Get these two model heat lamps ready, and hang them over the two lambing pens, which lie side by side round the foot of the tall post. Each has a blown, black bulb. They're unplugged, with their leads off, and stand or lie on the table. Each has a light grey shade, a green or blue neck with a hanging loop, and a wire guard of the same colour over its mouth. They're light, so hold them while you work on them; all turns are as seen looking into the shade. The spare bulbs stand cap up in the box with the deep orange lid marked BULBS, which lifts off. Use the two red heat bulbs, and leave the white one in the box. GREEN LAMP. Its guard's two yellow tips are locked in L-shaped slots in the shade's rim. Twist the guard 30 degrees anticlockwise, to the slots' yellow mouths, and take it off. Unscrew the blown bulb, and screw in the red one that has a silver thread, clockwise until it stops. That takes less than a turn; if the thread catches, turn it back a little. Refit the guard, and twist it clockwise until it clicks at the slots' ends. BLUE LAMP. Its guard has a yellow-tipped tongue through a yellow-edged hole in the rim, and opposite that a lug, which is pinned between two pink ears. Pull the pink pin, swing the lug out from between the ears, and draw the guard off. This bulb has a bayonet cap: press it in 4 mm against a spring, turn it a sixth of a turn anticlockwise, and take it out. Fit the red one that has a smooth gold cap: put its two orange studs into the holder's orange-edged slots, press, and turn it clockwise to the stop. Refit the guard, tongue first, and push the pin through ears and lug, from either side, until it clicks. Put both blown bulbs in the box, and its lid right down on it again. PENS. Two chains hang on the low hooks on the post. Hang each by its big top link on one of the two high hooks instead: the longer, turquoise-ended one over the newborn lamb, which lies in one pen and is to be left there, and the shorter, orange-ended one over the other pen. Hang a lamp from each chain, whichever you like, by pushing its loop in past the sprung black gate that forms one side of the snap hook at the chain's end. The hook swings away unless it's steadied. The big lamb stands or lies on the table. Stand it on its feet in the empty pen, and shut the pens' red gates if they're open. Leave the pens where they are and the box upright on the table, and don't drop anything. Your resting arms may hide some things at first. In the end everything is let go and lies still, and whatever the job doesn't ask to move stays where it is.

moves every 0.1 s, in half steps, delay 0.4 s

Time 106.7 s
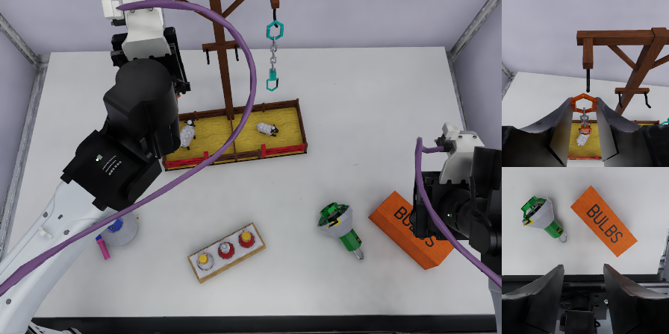C568 R573665295499587550600502498048 L465623350487510599599501513027

L502492500
L500494500
L500496500
hold
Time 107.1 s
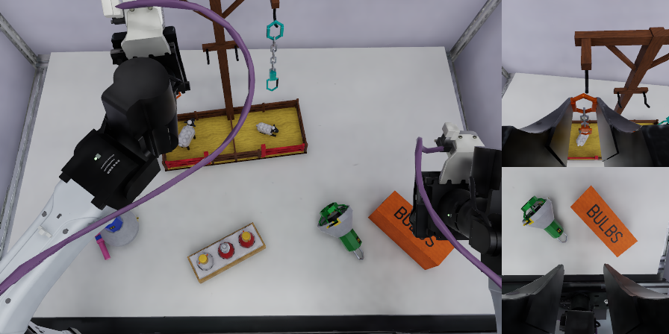C568 R573665295499587550600502498048 L465623350489510599599501511027

L500496500
hold
hold
hold
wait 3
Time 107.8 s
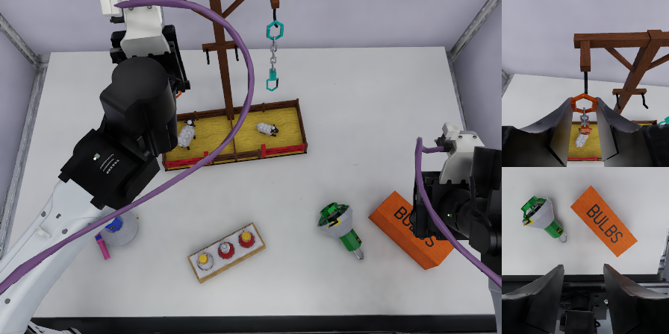C568 R573665295499587550600502498048 L465622350490509599599500510027

L499504510
L501508522
L500512532
L500520538
L501518526
L503516522
L503510516
